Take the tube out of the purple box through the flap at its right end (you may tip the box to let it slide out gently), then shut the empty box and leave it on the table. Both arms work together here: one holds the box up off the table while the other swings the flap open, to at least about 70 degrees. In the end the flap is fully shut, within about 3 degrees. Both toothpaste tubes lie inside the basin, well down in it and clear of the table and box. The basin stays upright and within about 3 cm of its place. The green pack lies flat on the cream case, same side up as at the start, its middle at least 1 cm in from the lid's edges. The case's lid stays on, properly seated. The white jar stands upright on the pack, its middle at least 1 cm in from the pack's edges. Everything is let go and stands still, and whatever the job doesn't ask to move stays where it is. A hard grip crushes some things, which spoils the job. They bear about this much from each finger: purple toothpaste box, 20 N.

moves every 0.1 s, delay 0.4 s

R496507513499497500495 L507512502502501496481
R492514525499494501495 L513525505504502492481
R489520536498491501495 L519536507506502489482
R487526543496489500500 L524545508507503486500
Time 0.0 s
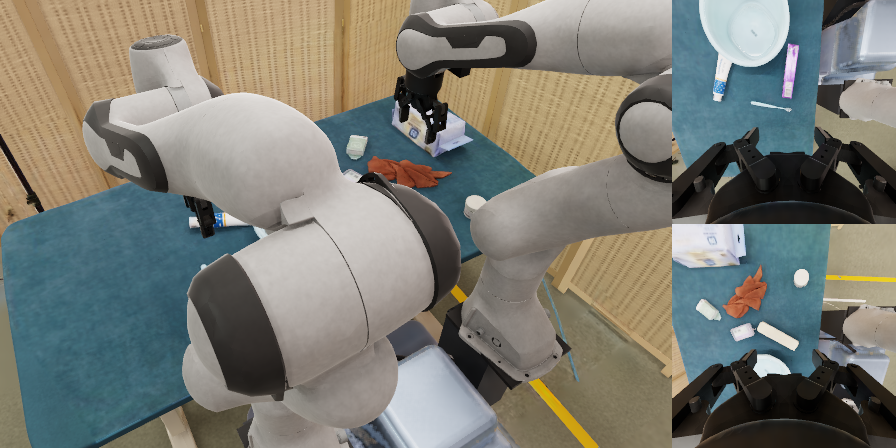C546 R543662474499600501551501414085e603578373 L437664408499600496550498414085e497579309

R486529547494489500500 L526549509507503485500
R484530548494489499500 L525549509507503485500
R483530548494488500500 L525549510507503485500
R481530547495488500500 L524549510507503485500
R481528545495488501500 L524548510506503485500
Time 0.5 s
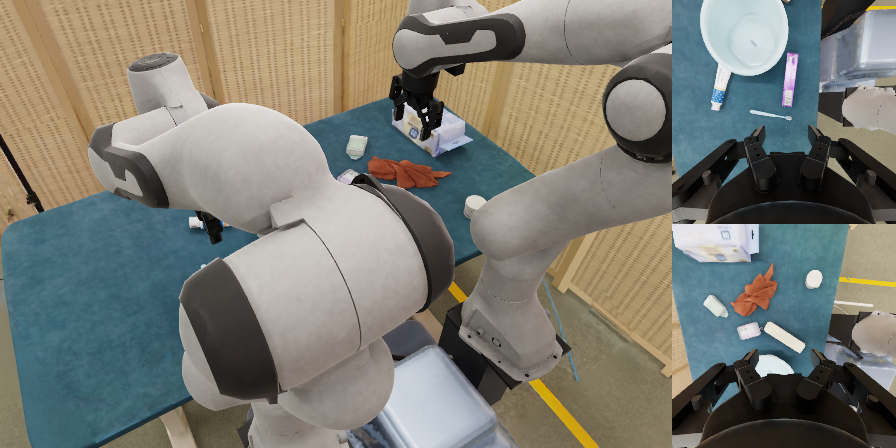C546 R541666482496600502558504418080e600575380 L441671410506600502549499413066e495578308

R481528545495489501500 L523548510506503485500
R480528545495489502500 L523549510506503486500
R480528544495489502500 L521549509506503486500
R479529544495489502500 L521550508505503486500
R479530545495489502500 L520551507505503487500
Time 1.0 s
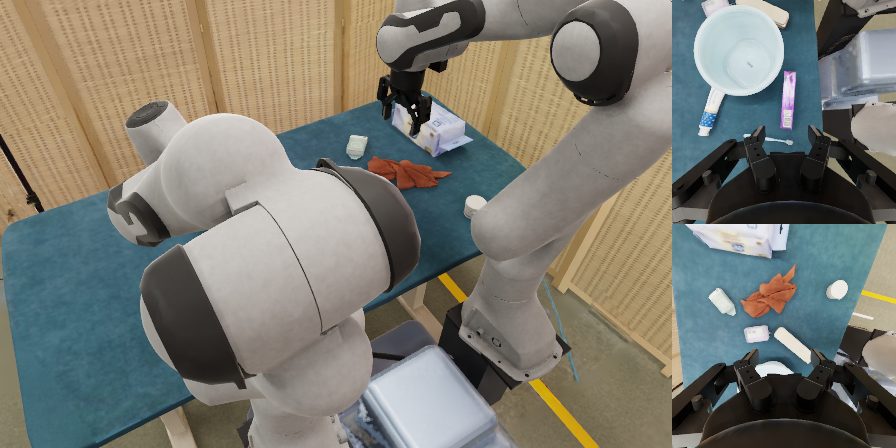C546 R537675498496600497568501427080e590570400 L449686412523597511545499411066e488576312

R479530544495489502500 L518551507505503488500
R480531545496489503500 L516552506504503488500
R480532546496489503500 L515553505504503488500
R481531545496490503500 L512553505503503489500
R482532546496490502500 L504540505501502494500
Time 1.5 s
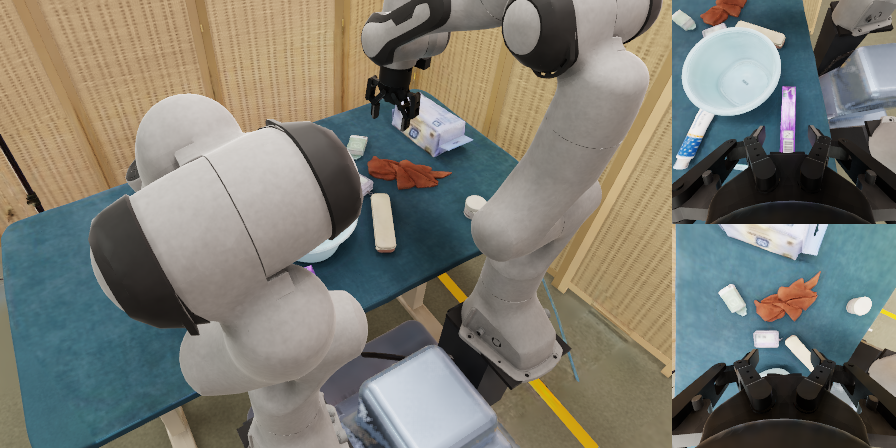C546 R532683513496600493578499437080e580572418 L457700416541589519542501409066e477572323

R482532546495490502500 L498528505499502498500
R483532545495490502500 L497516505
R484533544494489503500 L498507506
R484533543494489503500 L500504504
R483533541494489503500 L501504503
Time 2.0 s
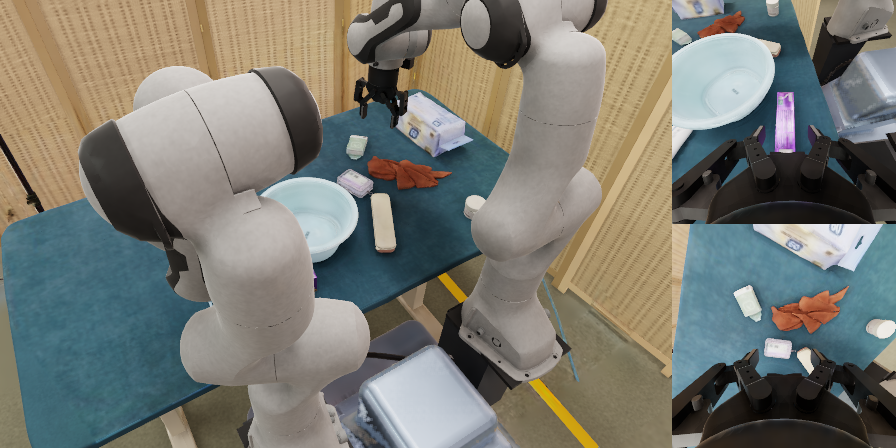C546 R526692528495599491585499448080e570578434 L464715417553581524539501408066e469571342

R482534541494489503500 L501505501
R481534540494489503500 L500505501
R481533537494490504500 L500504500
R484527529495493504500 L499503500
R487525523495494504500
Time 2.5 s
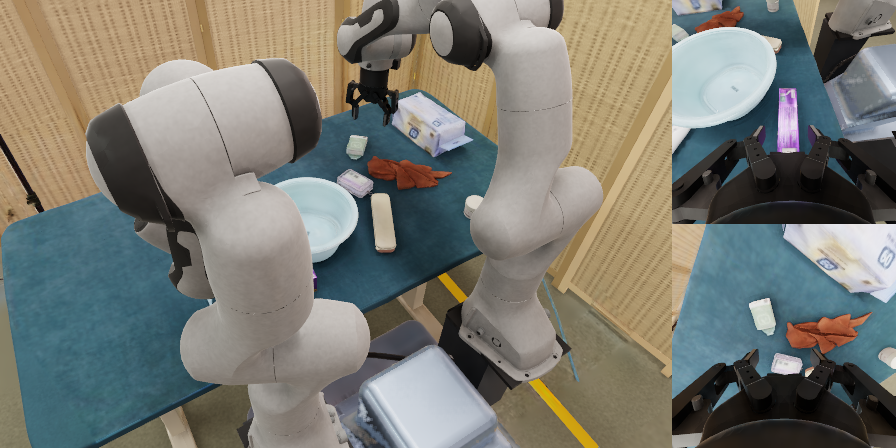C546 R523703543496599487591498460080e563589449 L463717418553581524539501408066e469571348

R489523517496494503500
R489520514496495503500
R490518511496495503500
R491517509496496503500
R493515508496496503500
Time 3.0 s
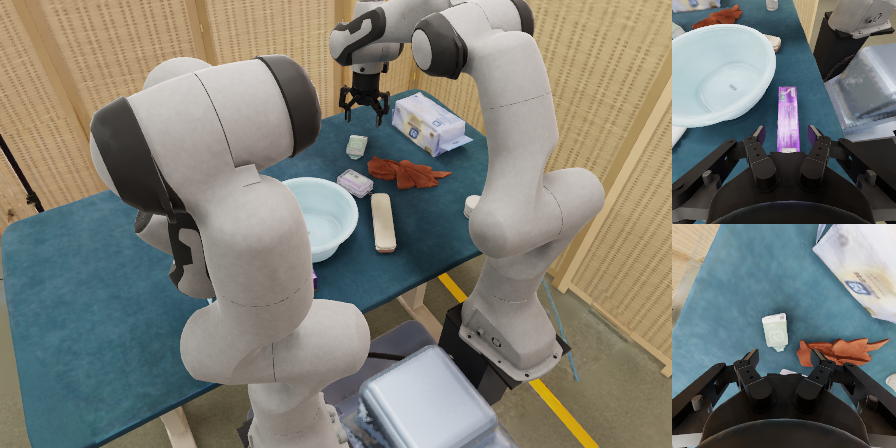C546 R519712554497599484595498469080e558601461 L463719418554581522538500408066e468571350

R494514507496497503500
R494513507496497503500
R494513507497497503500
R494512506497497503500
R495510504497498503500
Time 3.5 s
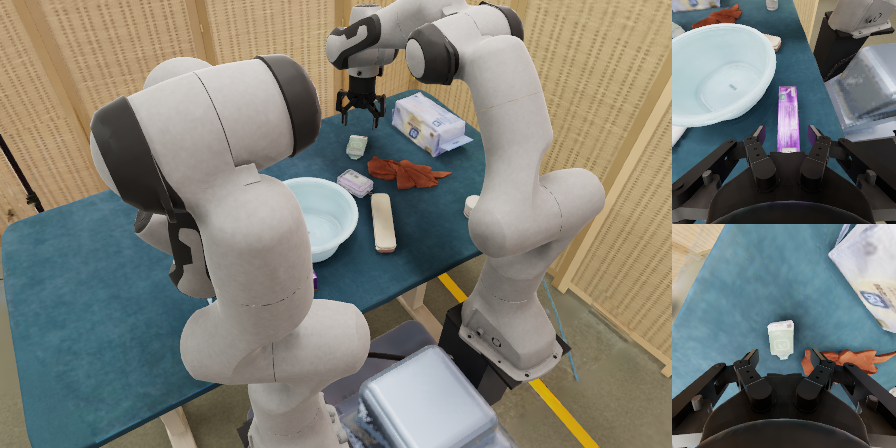C546 R517717557497598483597498474080e557607465 L463719418554581522538500408066e468571351

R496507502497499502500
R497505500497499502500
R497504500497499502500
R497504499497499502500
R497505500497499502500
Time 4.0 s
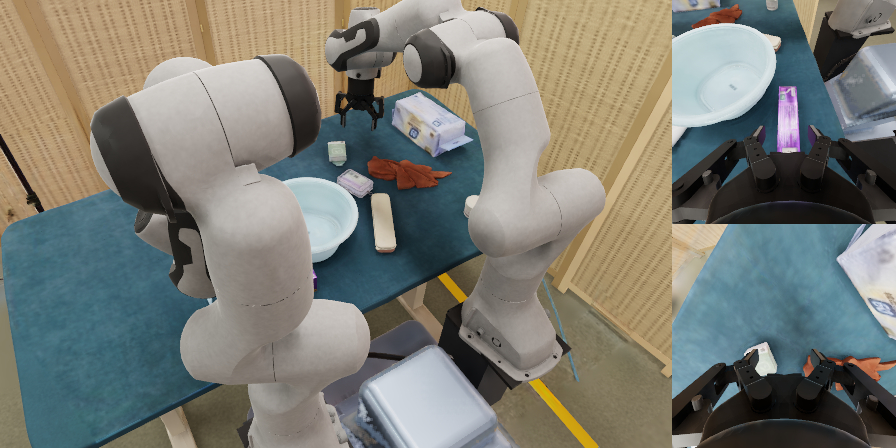C546 R516720559497598482597499476080e557610467 L463719418554581522538500408066e468571351

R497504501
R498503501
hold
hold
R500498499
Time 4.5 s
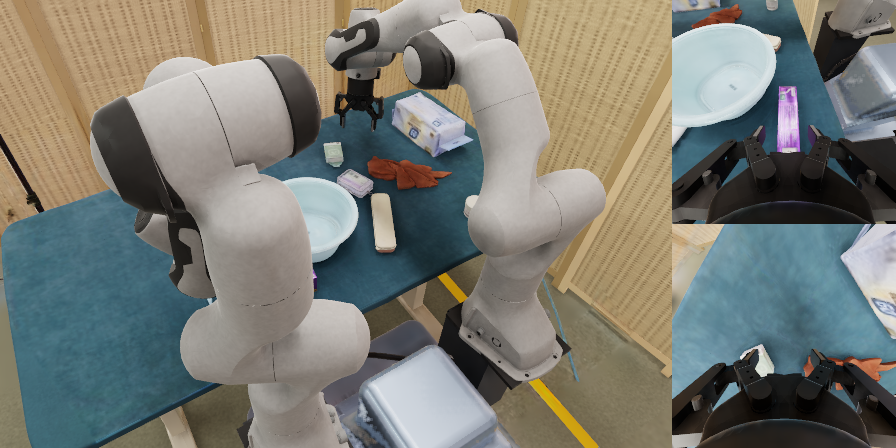C546 R515721559496598480597499477080e557612468 L463719418554581522538500408066e468571350

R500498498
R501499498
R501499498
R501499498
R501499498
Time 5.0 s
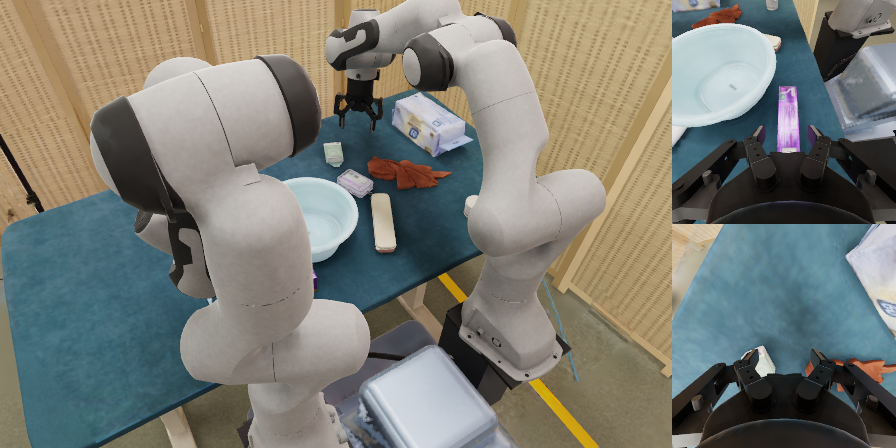C546 R515721560495598479597500478080e557613469 L463718418554581522538500408066e468571350

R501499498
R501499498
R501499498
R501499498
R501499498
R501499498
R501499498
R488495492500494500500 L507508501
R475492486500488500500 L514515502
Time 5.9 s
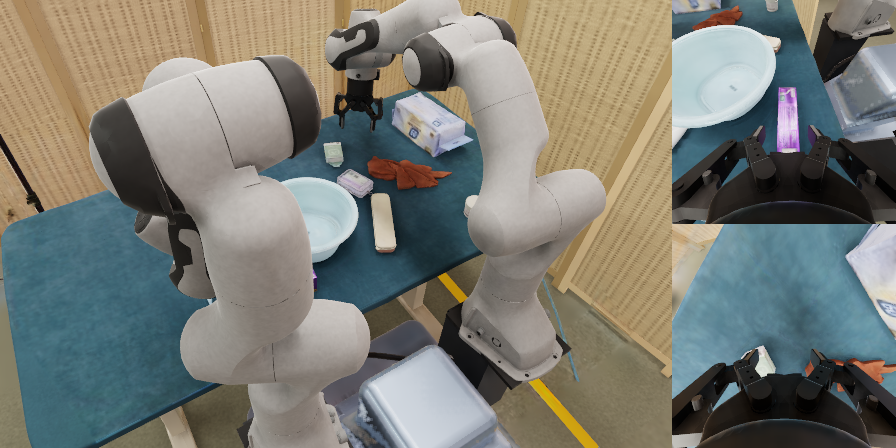C546 R515721560495598479597500478080e557613469 L463718418554581523538500408066e468571350

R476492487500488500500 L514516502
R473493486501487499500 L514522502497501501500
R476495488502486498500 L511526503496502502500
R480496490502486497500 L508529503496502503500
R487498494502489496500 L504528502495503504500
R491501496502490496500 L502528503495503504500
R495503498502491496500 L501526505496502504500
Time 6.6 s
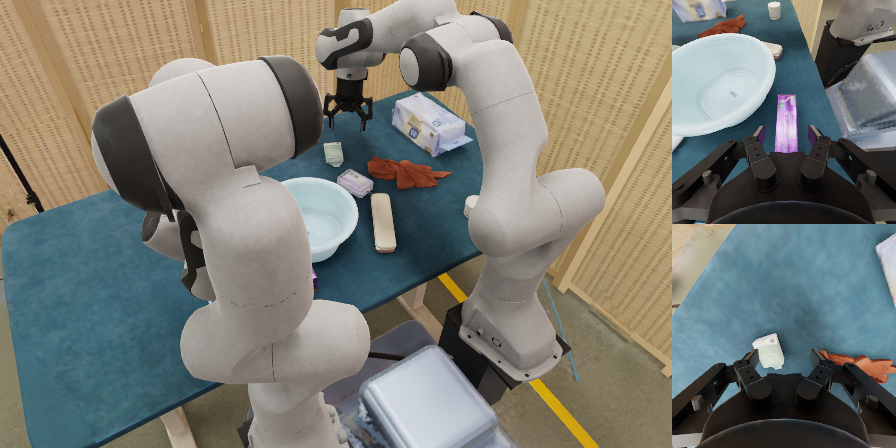C546 R506719555494597477599503489080e555612468 L468719419556579527541502409066e469571351

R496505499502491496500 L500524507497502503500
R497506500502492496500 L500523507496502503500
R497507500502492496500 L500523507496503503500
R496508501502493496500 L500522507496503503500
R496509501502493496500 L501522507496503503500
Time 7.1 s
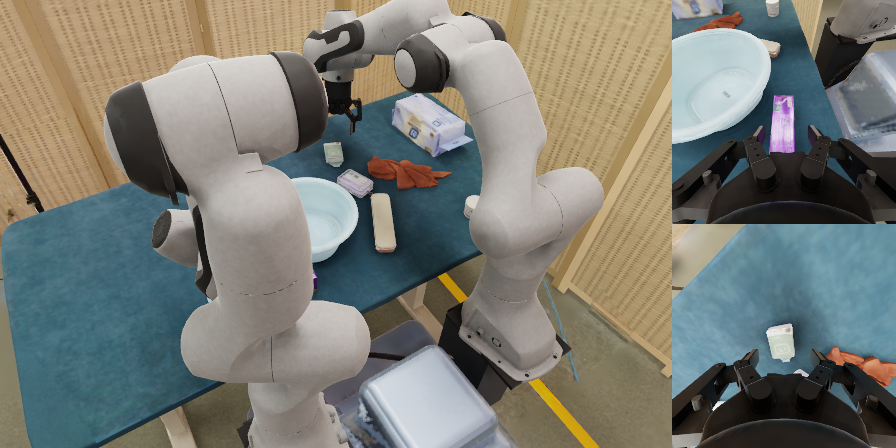C546 R499718551496597477600504500080e552612466 L471723419556579527541502409066e470572356

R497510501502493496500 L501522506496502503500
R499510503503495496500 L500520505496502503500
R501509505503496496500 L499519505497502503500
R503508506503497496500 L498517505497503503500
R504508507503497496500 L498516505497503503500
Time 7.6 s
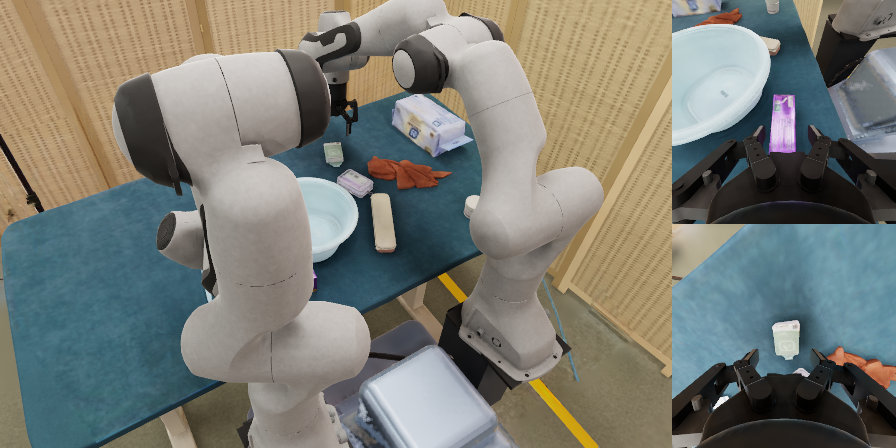C546 R496719549498597477600504507080e551612465 L472725419556579526541502409066e470573360

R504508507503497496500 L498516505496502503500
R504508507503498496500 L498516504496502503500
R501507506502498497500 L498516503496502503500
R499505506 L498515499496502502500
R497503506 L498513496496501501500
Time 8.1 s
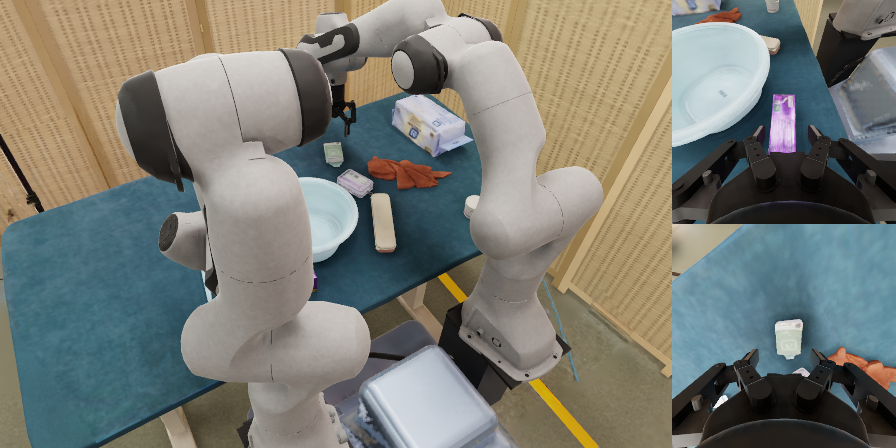C546 R496719548499597477599503510080e550612465 L472726420556579526541502409066e471574362

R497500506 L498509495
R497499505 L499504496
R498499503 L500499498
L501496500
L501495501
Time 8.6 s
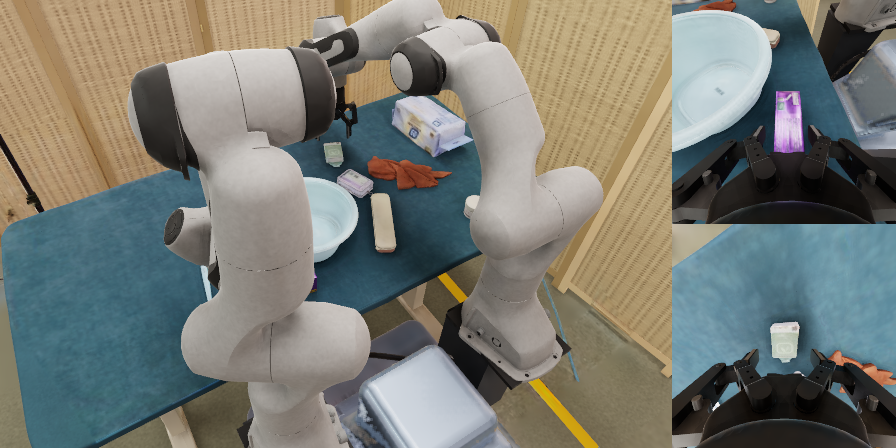C546 R497721549503598478599500513080e550613466 L472730421554581522538500408066e471575367

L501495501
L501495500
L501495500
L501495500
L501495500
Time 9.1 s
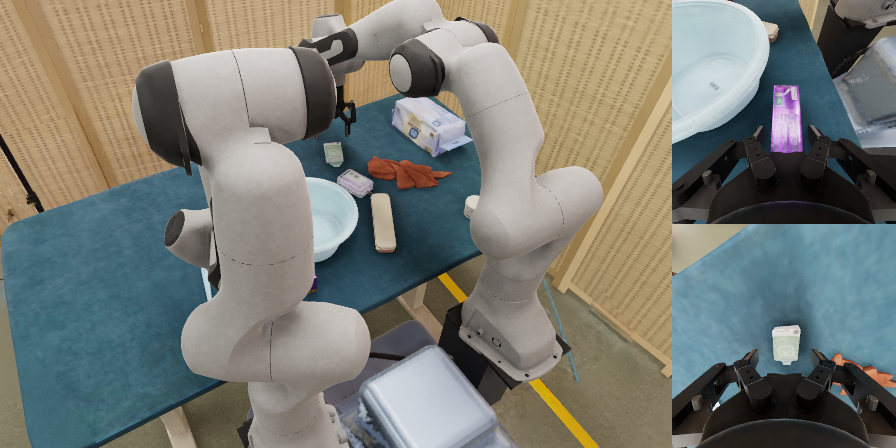C546 R496721550502598479599500512080e550614466 L472731420554582521538499408066e472576369

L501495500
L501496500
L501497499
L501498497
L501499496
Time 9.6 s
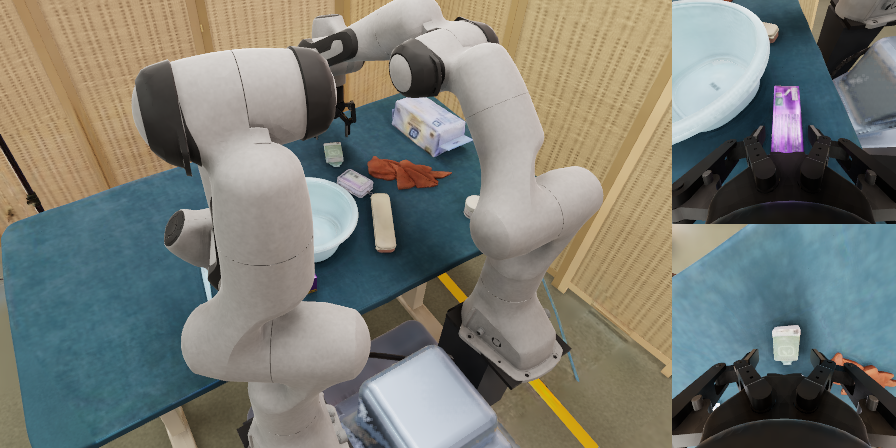C546 R496721550502598479599500512080e550614466 L472731421554581521538499408066e472576369

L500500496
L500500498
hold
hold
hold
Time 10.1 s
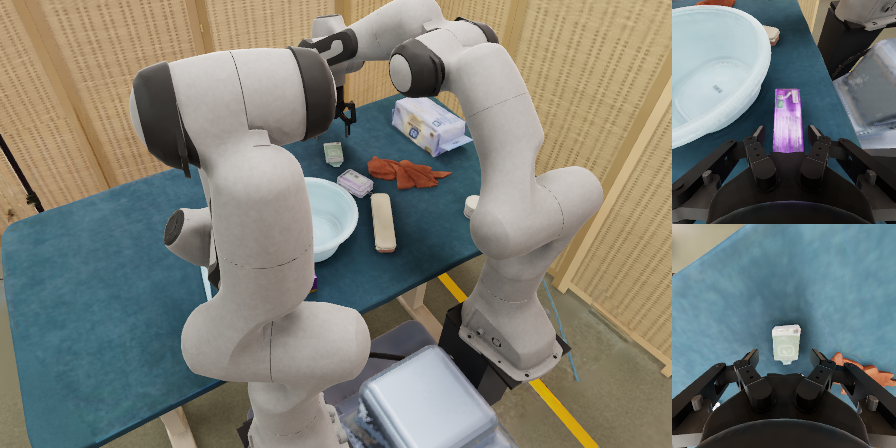C546 R496721550502598479599500512080e550614466 L472730421554581522538500408066e472575368

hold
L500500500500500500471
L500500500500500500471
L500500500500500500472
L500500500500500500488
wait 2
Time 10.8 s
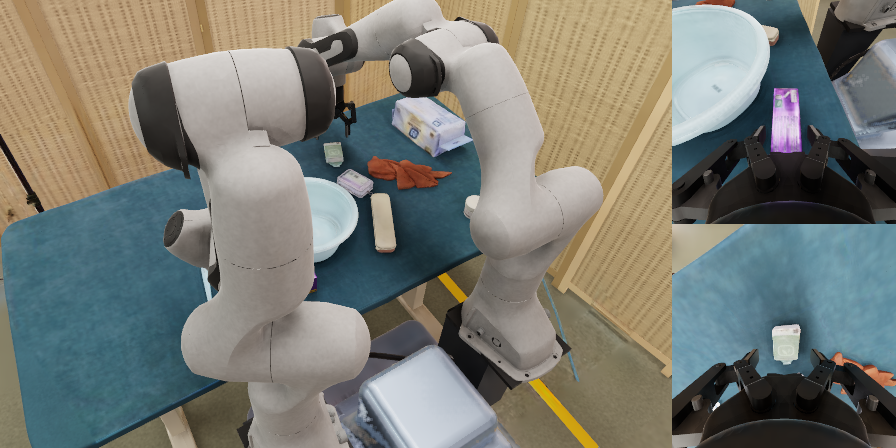C546 R496721550503598479599500512080e550614466 L472730421554581522539499408057e471575367

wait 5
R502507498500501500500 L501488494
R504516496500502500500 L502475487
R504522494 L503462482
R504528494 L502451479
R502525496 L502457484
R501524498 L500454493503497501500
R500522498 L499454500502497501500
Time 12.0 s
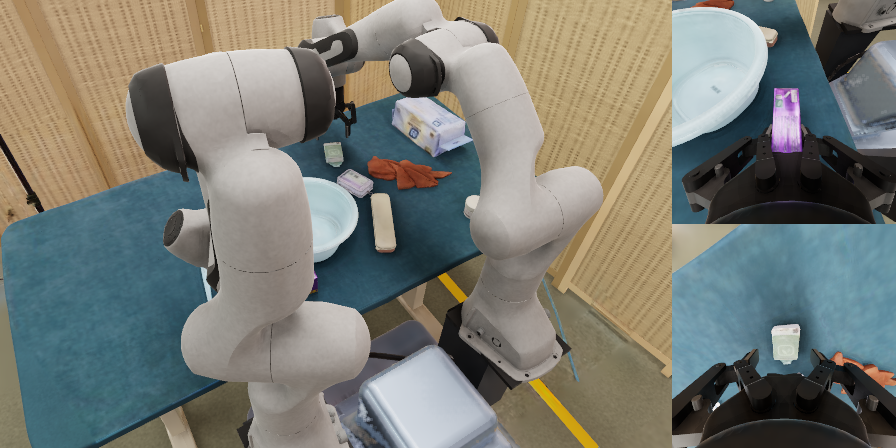C546 R497722549503598478599500511080e550614466 L472728419555581521538498408037e471574363

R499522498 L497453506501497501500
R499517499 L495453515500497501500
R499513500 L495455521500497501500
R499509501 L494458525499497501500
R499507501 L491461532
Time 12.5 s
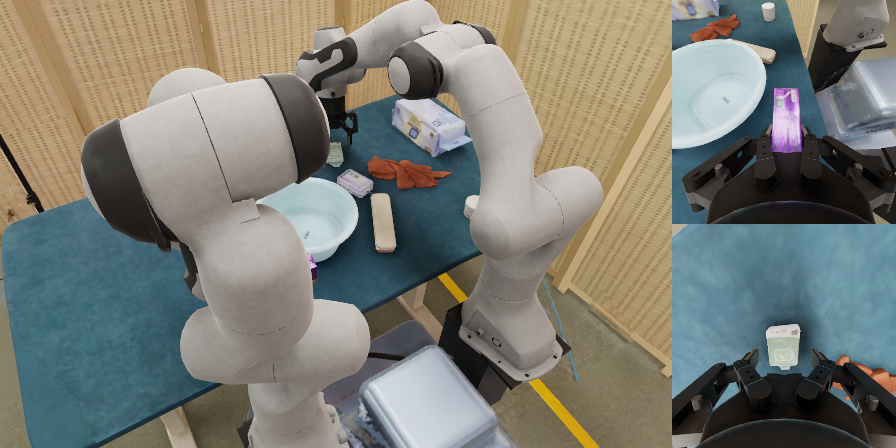C546 R498729547503597477599499511080e549616467 L472713416554581523540499409037e471571338

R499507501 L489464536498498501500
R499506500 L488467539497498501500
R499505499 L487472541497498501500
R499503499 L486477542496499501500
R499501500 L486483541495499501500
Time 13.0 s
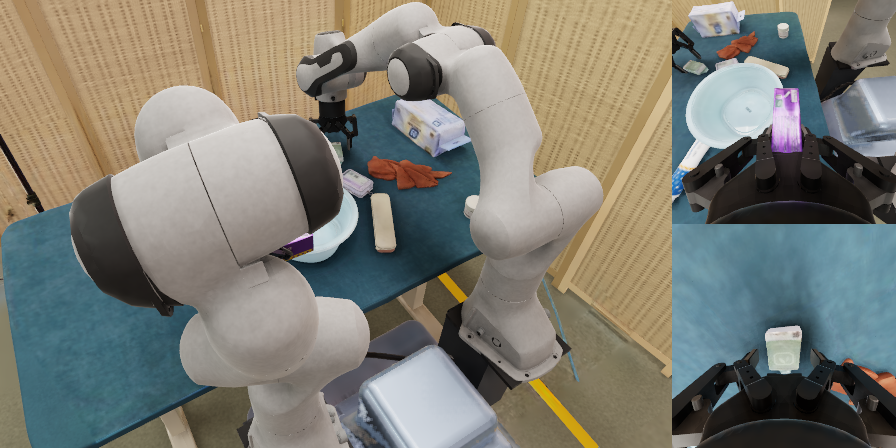C546 R498731547503598478599499511080e549617467 L471697424553580529545502411037e473572324

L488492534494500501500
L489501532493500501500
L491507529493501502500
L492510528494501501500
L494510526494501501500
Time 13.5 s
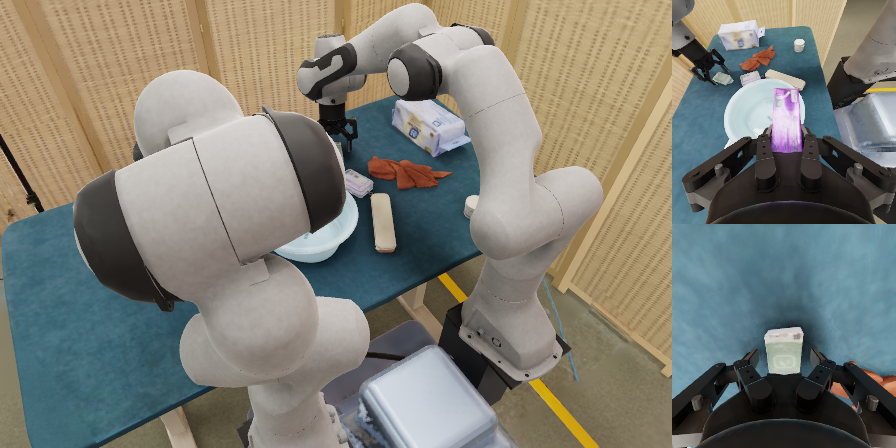C546 R498733547503598479599500510080e549617467 L467684438552578534550504413037e474571325

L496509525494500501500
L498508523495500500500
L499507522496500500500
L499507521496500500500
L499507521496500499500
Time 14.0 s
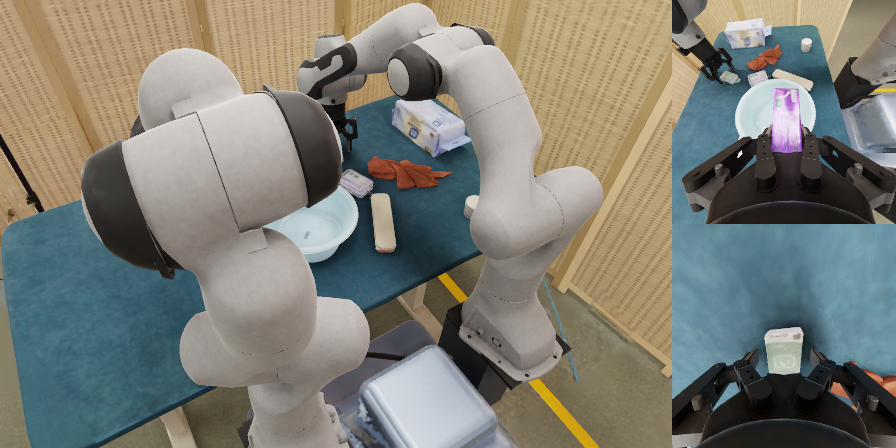C546 R498733547503598479599500510080e549617467 L464683445551580533551503414037e473571333

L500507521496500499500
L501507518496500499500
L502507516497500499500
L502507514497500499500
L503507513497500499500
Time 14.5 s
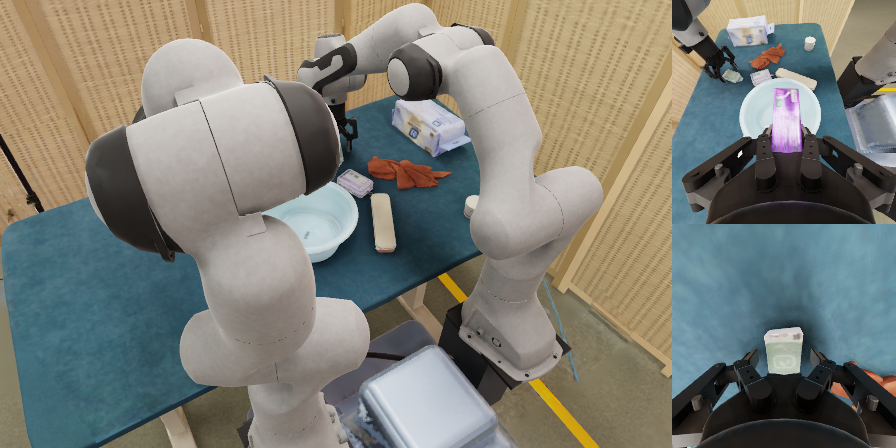C546 R498733547503598479599500510080e549617467 L463683448550580532551503414037e472570337

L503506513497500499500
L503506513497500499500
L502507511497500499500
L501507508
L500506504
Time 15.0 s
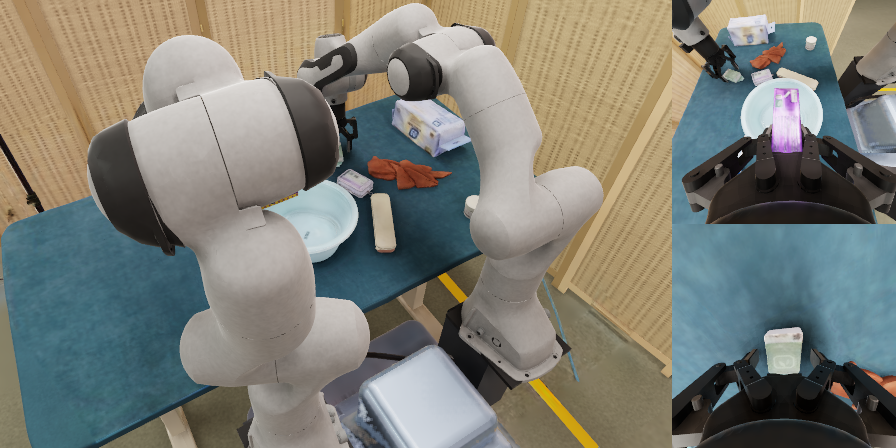C546 R498733547502598479599500510080e549617467 L462683450550581532551503414037e472570339

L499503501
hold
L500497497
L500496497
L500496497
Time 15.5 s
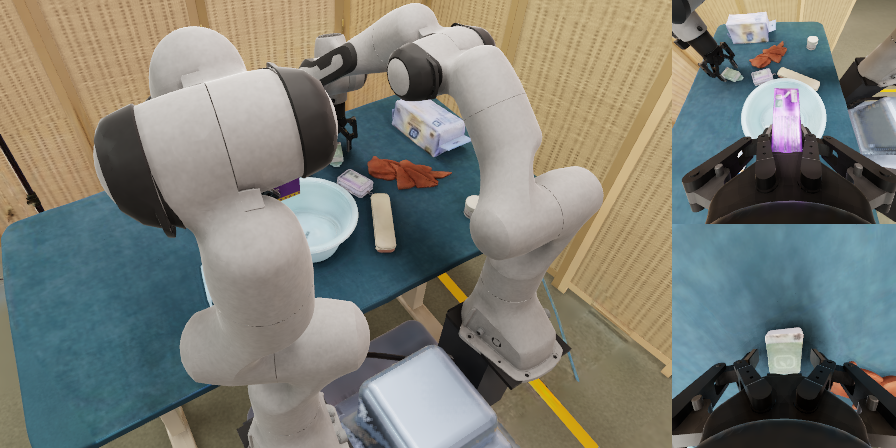C546 R497733547502598479600500510080e549617467 L463685453550581530551500414037e472570344

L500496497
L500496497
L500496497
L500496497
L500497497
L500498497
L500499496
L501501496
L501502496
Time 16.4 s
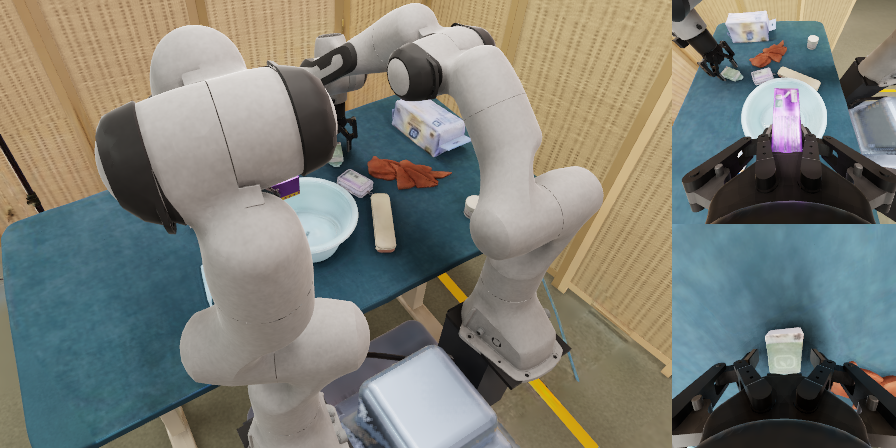C546 R497733547502598479600500510080e549617467 L463685454550581529551500414037e472570344

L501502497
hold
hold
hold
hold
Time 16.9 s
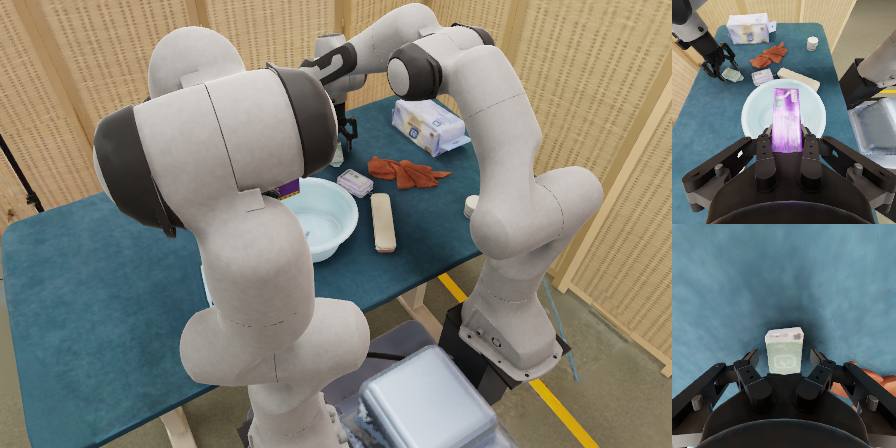C546 R497733547502598479600500510080e549617467 L463685453551581530551500414037e472570343

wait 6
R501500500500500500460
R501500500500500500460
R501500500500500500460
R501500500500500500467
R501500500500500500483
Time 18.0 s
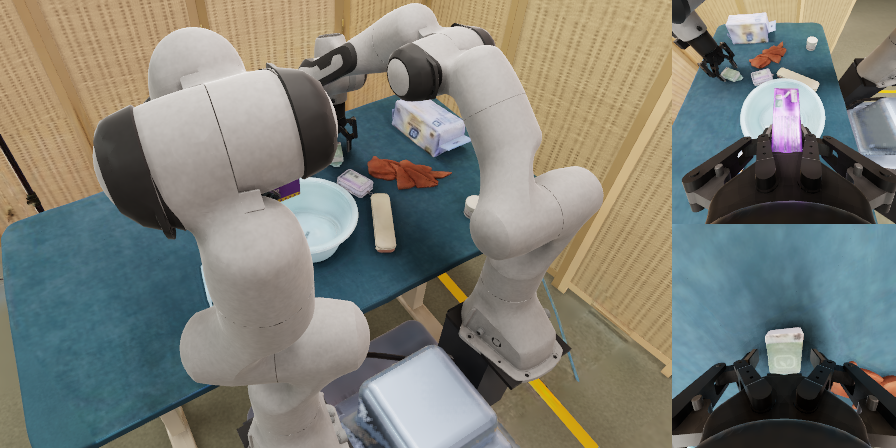C546 R497733547502598479600500510079e549617467 L463685452551581530551500414037e472570343

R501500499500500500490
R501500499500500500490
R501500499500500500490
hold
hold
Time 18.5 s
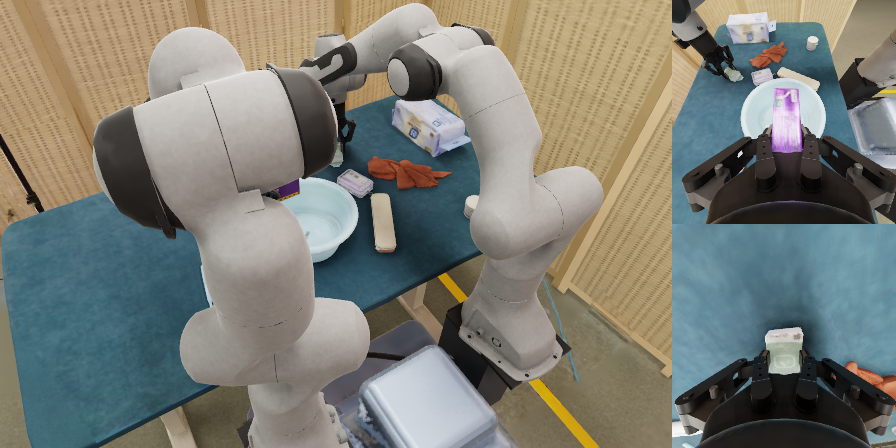C546 R497733547502598479600500510041e549616467 L463685452551581530551500414037e472570343

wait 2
R501485499
R501471498
R509459482
R517450467500501500490
R523455454
R528464444500502500490
R528473443
R528481443501503501490
R528486444502503501490
R527487446502503500490
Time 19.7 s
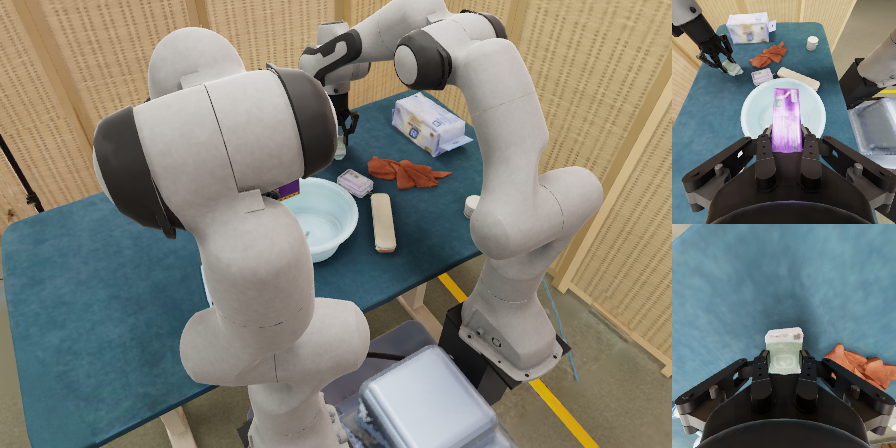C546 R499723544502598478600500510041e551609464 L463685452551581530551500414037e472570343

R527488446502503500490
R526488446502503500490
R525489448503504501490
R525491447503504501490
R526492447503504501490
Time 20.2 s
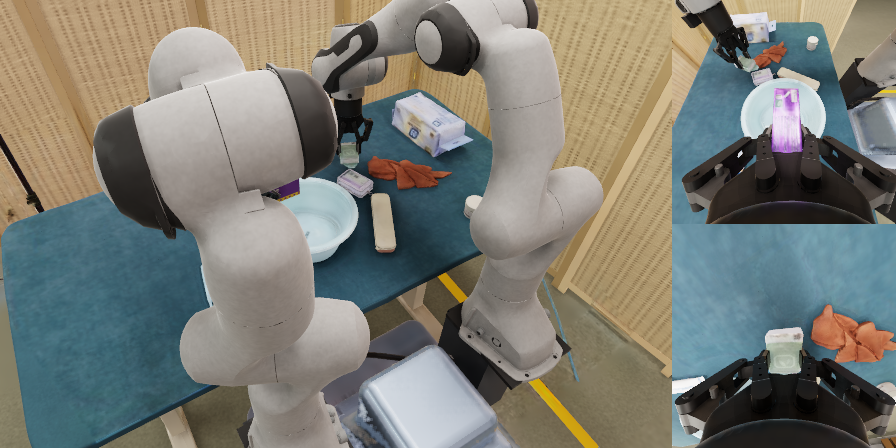C546 R509717525502597477600500508041e558592451 L463685452551581530551500414037e472570343

R526493448503504500490
R526496448503504500490
R525498449503504500490
R524499450503504500490
R522505455503504501490
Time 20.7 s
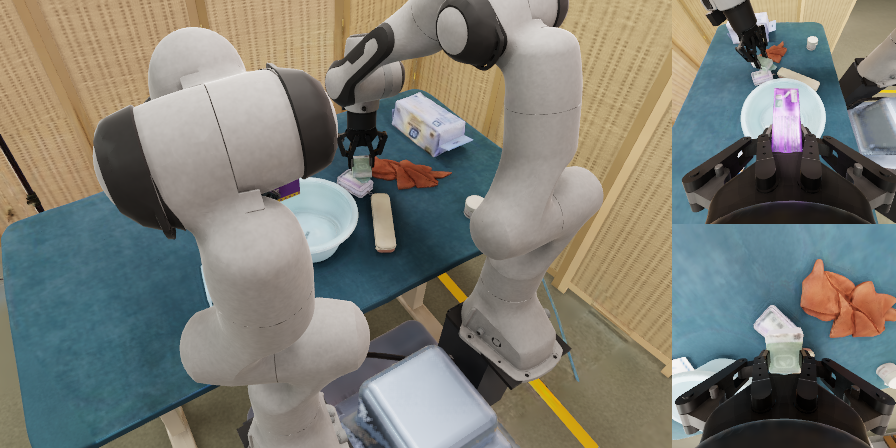C546 R517715508501597476600500507041e564583441 L463685453551581530551500414037e472570343

R518509461503504501490
R515512468503503501490
R512511474503502500490
R507511483503502500490
R503509489503501501490
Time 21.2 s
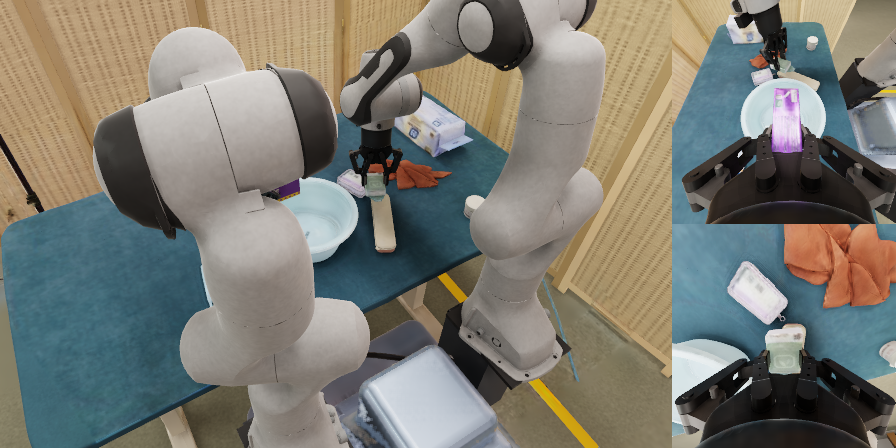C546 R525717493501597476600500504041e569577432 L463685453551581530551500414037e472570343

R500508494503501501490
R499506496
R499507497
R499510497
R499512497
